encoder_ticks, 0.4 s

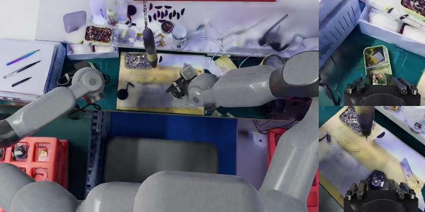R joints 33 70 -115 99 121 -9 22, 440 -40 22, 25 24 -94, 68 -73 0, 45. L joints 21 -37 42 -99 -123 7 -69, 442 278 23, 30 17 -94, 50 -87 0, 28. Camera 113 11 1328, 19 1 -98, 6 -100 0
2421,2840,737,3175,3426,1943,2297,45,2289,1632,2525,919,650,2133,1257,28

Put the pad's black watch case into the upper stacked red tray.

2471,2763,709,3319,3415,2015,2375,30,2257,1691,2493,804,590,2136,1176,28
